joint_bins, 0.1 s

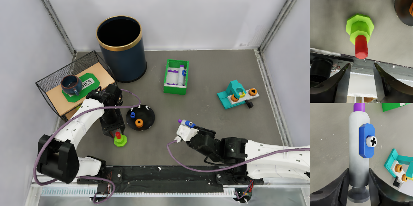R joints 75 51 31 -30 40 -14, 162 -134 126, 73 32 -61, 68 -39 62, 32. L joints -19 76 56 -70 0 -38, 166 230 109, 0 -1 -100, 34 -94 1, 41. Camera -157 31 965, 48 3 -87, 1 -100 -3

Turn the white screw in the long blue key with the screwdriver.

128 128 128 128 128 128 0 128 128 128 128 128 128 124
